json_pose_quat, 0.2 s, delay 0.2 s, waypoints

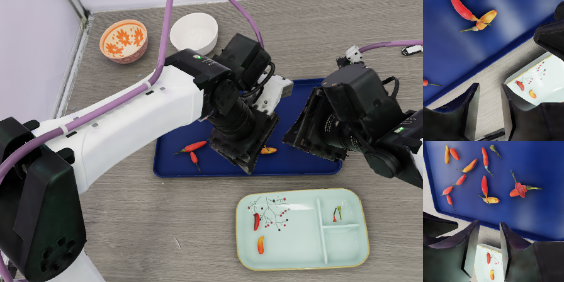R 320 8 82, 53 50 -68, -4 -79 -61, 27. L 283 100 71, 10 -20 -98, -54 -83 11, 29. Camera 0 0 704, 44 22 -87, 10 -97 -20
{"right": {"position": [0.320, 0.008, 0.082], "rotation": [0.307, -0.910, 0.108, -0.256], "gripper": 0.027}, "left": {"position": [0.283, 0.100, 0.071], "rotation": [0.081, 0.954, -0.278, 0.076], "gripper": 0.029}}

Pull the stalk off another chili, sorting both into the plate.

{"right": {"position": [0.325, 0.018, 0.092], "rotation": [0.329, -0.902, 0.103, -0.260], "gripper": 0.028}, "left": {"position": [0.329, 0.113, 0.076], "rotation": [0.070, 0.910, -0.402, 0.074], "gripper": 0.030}}
